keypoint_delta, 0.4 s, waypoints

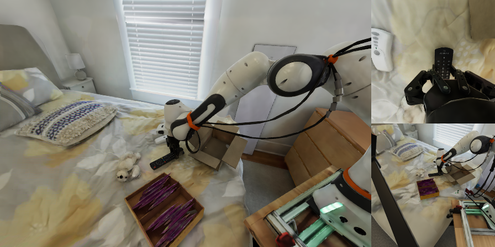R -45 615 565, 2 100 -3, 62 -3 -78, 51. Camera 624, 2 56 83, 100 -4 0

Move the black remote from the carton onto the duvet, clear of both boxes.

R487515501521499475473503538
